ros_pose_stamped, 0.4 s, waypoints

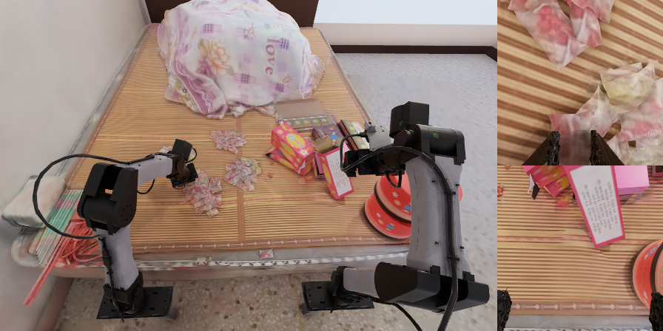R 273 -354 310, 47 -1 -88, 1 -100 2, 94. L 442 209 20, 38 -2 -93, 34 -93 16, 22. Camera -102 -9 801, 62 -4 -78, -3 -100 2
right_pose: {position: {x: 0.2729, y: -0.3543, z: 0.3098}, orientation: {x: 0.971, y: 0.007, z: 0.240, w: 0.008}}
right_gripper: {position: 0.0940}
left_pose: {position: {x: 0.4423, y: 0.2095, z: 0.0200}, orientation: {x: 0.963, y: 0.187, z: 0.188, w: 0.045}}
left_gripper: {position: 0.0218}

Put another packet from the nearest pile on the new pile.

right_pose: {position: {x: 0.2729, y: -0.3542, z: 0.3100}, orientation: {x: 0.971, y: 0.007, z: 0.240, w: 0.008}}
left_pose: {position: {x: 0.4496, y: 0.2076, z: 0.0745}, orientation: {x: 0.949, y: 0.186, z: 0.244, w: 0.071}}
left_gripper: {position: 0.0194}
